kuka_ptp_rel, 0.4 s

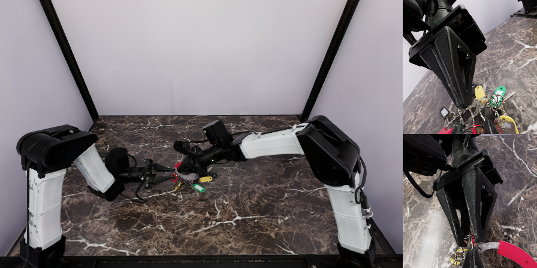R joints 50 122 82 0 -40 -25, 290 72 94, -7 86 -50, 100 4 -7, 2. L joints -25 120 33 77 60 39, 286 107 75, 9 -99 -8, -86 -3 -51, 19. Camera -171 2 656, 76 0 -65, -1 -100 0

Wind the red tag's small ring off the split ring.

R: PTP_REL {A1 0.01, A2 0.00, A3 0.00, A4 -0.32, A5 0.32, A6 0.00}
R: GRIP(0.0)
L: PTP_REL {A1 0.63, A2 -1.80, A3 2.36, A4 -8.87, A5 3.22, A6 -10.40}
L: GRIP(18.0)
